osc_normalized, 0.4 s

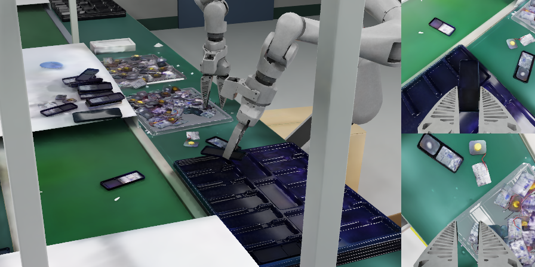R 363 -143 73, -1 -4 -100, 81 -58 2, 49. L 483 273 97, 28 -24 -93, -67 -74 0, 49. Camera 1126 1698 837, -33 -85 -40, -93 36 0

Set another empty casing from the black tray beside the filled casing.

[-0.032, -0.204, -0.018, -0.018, -0.020, -0.221, 0.17, -0.159, -0.259, -0.010, 0.000, -0.005, -0.129, 0.35]
